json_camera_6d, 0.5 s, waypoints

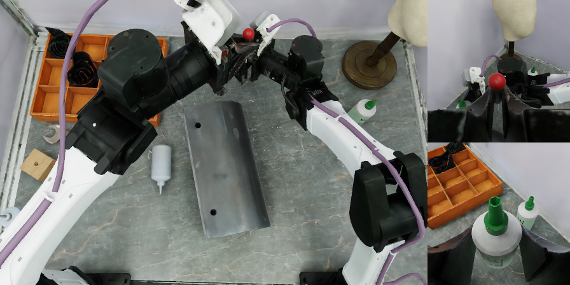R 44 -213 762, -80 -52 29, 59 -76 26, 49. L 53 -151 487, 81 -56 18, 58 78 -21, 9. Camera 866, 0 -29 -96
{"right": {"position": [0.044, -0.213, 0.762], "rotation": [-0.083, -0.385, -0.919, 0.594, -0.760, 0.264], "gripper": 0.049}, "left": {"position": [0.053, -0.151, 0.487], "rotation": [0.020, -0.274, -0.961, 0.584, 0.784, -0.211], "gripper": 0.009}}

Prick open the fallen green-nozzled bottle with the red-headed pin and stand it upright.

{"right": {"position": [0.037, -0.234, 0.854], "rotation": [-0.090, -0.362, -0.928, 0.586, -0.773, 0.245], "gripper": 0.008}, "left": {"position": [0.053, -0.151, 0.487], "rotation": [0.022, -0.274, -0.961, 0.585, 0.784, -0.210], "gripper": 0.000}}
